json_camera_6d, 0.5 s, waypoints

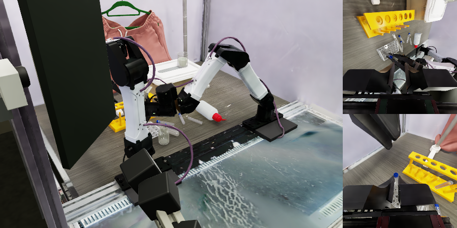R -170 12 1170, -95 -1 30, 27 -49 83, 12. L -210 -70 1131, 48 30 83, 63 -78 -8, 32. Camera 723, 0 -85 -52
{"right": {"position": [-0.170, 0.012, 1.170], "rotation": [-0.139, -0.874, -0.466, 0.268, -0.486, 0.832], "gripper": 0.012}, "left": {"position": [-0.210, -0.070, 1.131], "rotation": [-0.618, -0.553, 0.558, 0.626, -0.776, -0.076], "gripper": 0.032}}

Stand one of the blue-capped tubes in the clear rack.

{"right": {"position": [-0.169, 0.032, 1.181], "rotation": [-0.138, -0.875, -0.464, 0.268, -0.484, 0.833], "gripper": 0.000}, "left": {"position": [-0.210, -0.070, 1.131], "rotation": [-0.618, -0.553, 0.558, 0.626, -0.776, -0.076], "gripper": 0.032}}
